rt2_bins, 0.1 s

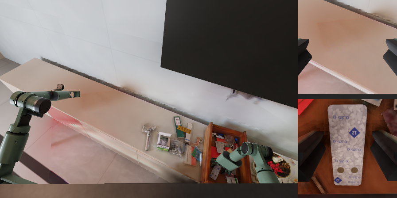R 357 -450 37, 0 2 -100, -63 -77 -2, 51. L 670 439 391, 72 -2 -69, 0 -100 2, 75. Base. Camera 103 0 1000, 66 -1 -75, -1 -100 1

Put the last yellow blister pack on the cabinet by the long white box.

0 128 128 127 128 128 128 78 128 128 128 128 128 128 0 128 128 128
